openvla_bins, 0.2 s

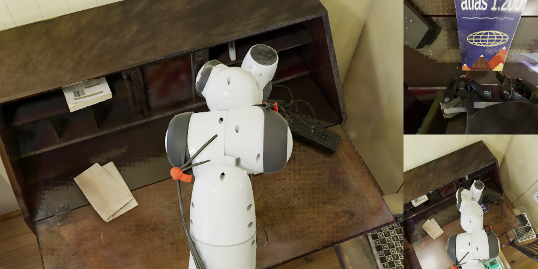R 124 -68 1457, -9 37 92, -94 28 -20, 80. Camera 1198, -1 -56 -83

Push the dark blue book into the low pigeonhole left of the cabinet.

129 130 126 128 128 128 233
